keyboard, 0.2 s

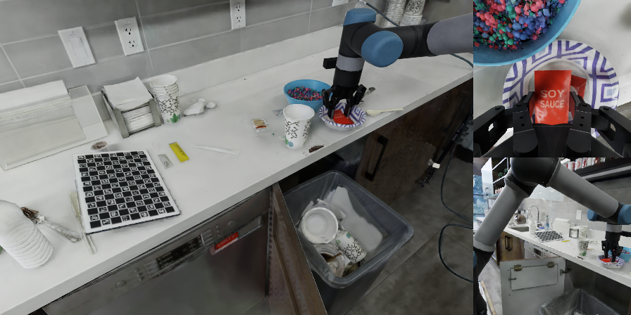R 314 481 786, 0 100 0, 99 0 16, 45. Camera 524, -3 64 77, 100 5 0

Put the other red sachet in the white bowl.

> x1
